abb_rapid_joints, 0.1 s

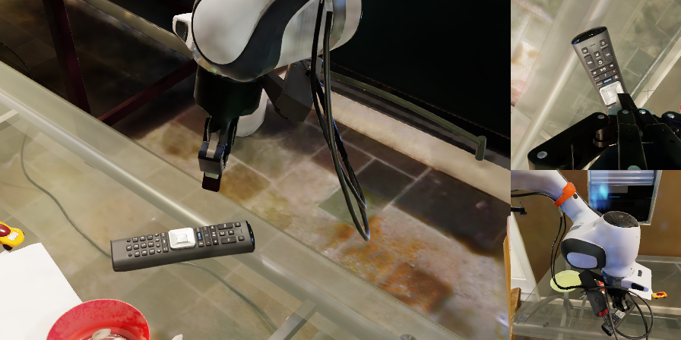R joints -7 9 -10 -134 21 146 -35, 518 -132 125, 13 15 -98, -3 99 15, 0. Camera 329 528 747, 15 -73 -66, -98 -20 0
MoveAbsJ [-7.1,8.5,-9.9,-134.1,21.1,146.4,-34.9], vmax, fine, tool0;
g_MoveTo 0.0;

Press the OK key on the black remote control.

MoveAbsJ [-8.6,14.7,-7.3,-130.4,30.1,149.8,-42.5], vmax, fine, tool0;
